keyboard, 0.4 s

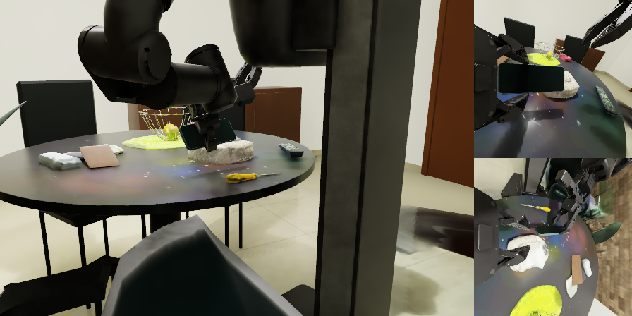R 8 72 1211, -44 84 -31, -53 3 85, 45. L -104 190 1090, -13 53 84, 40 80 -44, 78. Camera 296, 0 23 97, 100 0 0

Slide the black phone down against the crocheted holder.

R> d1 f19 s7 k5 l4 x1 L> d25 r12 w32 i12 e3 j10 x13
